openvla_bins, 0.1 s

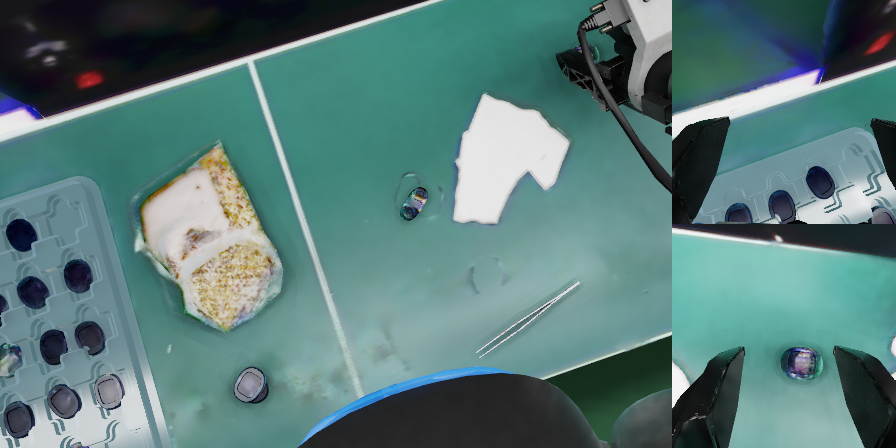R 232 -163 664, -33 -46 83, 89 -44 10, 51. L -315 -33 573, 5 -64 77, 100 4 -3, 82. Camera 661, 0 -21 -98

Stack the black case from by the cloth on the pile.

128 127 128 128 127 128 162 128 128 128 128 128 128 255
